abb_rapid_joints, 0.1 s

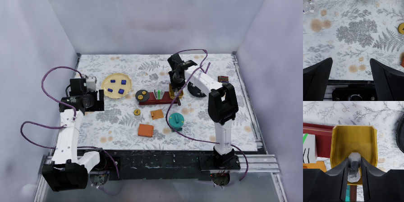R joints 27 118 100 -51 6 17, 406 -105 101, 36 6 -93, 16 -99 0, 20. L joints 4 61 60 -55 3 4, 244 318 193, 57 0 -82, 0 -100 0, 68. Camera -174 26 968, 50 1 -87, -1 -100 -2
T_ROB_R: MoveAbsJ [27.4,118.1,99.8,-51.0,5.8,17.3], vmax, fine, tool0;
T_ROB_R: g_MoveTo 20.2;
T_ROB_L: MoveAbsJ [4.3,60.8,60.3,-55.3,2.8,3.7], vmax, fine, tool0;
T_ROB_L: g_MoveTo 68.1;

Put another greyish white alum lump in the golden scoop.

T_ROB_R: MoveAbsJ [27.5,118.1,99.1,-49.3,6.1,17.3], vmax, fine, tool0;
T_ROB_R: g_MoveTo 0.0;
T_ROB_L: g_MoveTo 69.2;
